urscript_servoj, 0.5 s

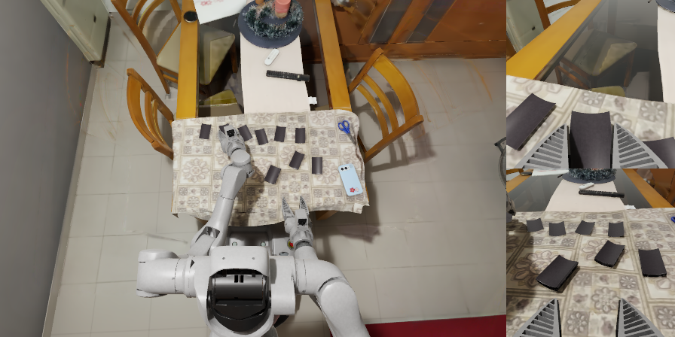R joints -126 -25 -2 -158 16 -23 -21, 290 -191 104, 82 6 -57, 7 -100 -1, 64. L joints 44 -17 18 -93 -15 43 52, 640 106 46, 73 28 -62, 35 -94 -2, 46. Camera 23 -36 1333, 31 1 -95, 0 -100 -1
servoj([-2.1990, -0.4341, -0.0410, -2.7508, 0.2803, -0.4022, -0.3722]) # right
rq_move(119) # right
servoj([0.7692, -0.2886, 0.3105, -1.6262, -0.2648, 0.7455, 0.9019]) # left
rq_move(157) # left

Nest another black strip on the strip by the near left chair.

rq_move(116) # right
servoj([0.7989, 0.0866, 0.1841, -1.9030, -0.4309, 1.0439, 0.4830]) # left
rq_move(180) # left
